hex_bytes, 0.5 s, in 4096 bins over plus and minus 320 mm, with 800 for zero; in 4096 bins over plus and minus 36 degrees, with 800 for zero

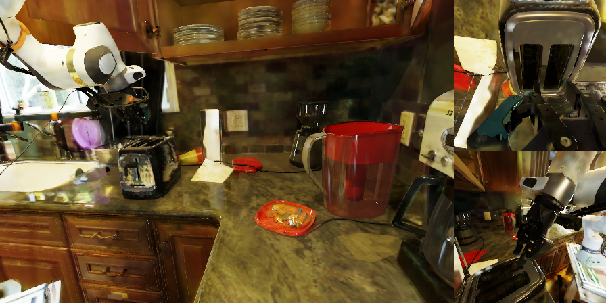R -326 117 830, 8 87 49, -99 0 17, 41. Camera 372, -1 27 96, 100 5 0

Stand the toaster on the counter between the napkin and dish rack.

done
